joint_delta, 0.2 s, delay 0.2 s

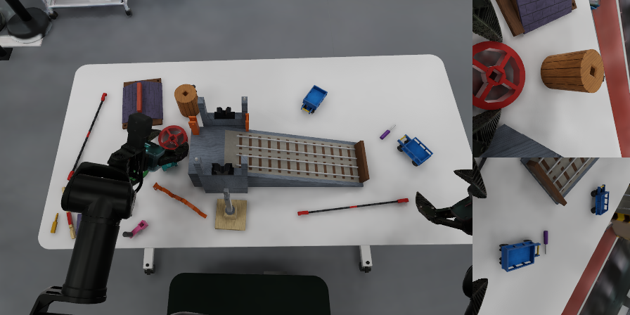R joints 12 -12 -36 -109 24 17 62, 419 -458 78, 76 18 -62, 45 -84 30, 95. L joints -12 17 -7 -95 2 47 -25, 570 213 11, 69 -32 -65, -42 -91 0, 83. Camera 146 -4 860, 39 4 -92, 2 -100 -4

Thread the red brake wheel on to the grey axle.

L493527498427539573515459
